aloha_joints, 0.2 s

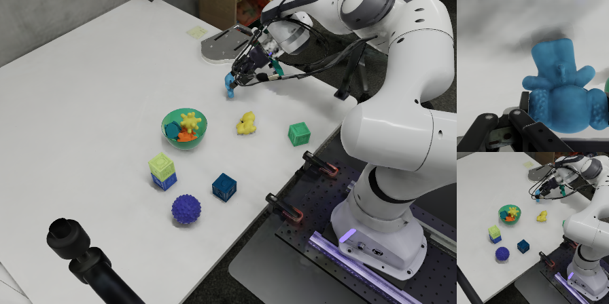R joints -63 75 35 -76 21 127 -104, 639 -270 69, 41 68 -60, -73 64 23, 71. Camera 2 508 955, 39 -47 -79, -77 -64 0
[-1.099, 1.309, 0.609, -1.319, 0.365, 2.219, -1.820, 0.81]

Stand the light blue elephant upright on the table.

[-1.079, 1.317, 0.594, -1.296, 0.359, 2.224, -1.819, 0.35]
